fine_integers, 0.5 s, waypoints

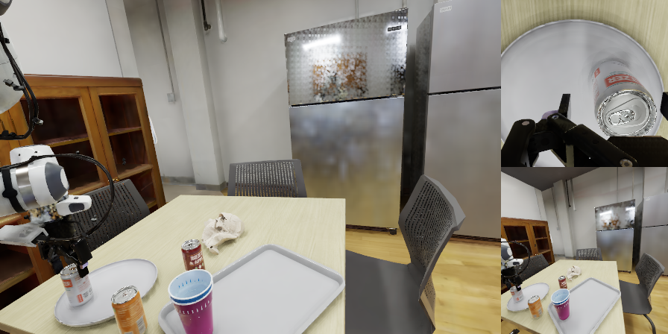R 380 322 98, 0 -1 -100, -2 100 -1, 86. Camera -20 -358 490, 91 33 -25, 31 -94 -11
38040,32202,9789,238,-31371,196,8640

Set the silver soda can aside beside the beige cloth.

38838,32966,9230,241,-31405,11,4152
